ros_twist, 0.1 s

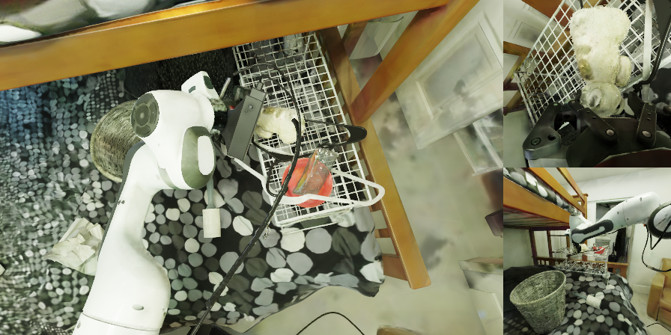R 862 174 395, 57 -25 -78, -82 -12 -56, 75. Camera 587 14 1070, 22 13 -97, 51 -86 1

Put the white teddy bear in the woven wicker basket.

twist: {linear: {x: -0.002, y: 0.000, z: 0.005}, angular: {x: 0.00, y: 0.00, z: 0.00}}
gripper: {position: 0.075}
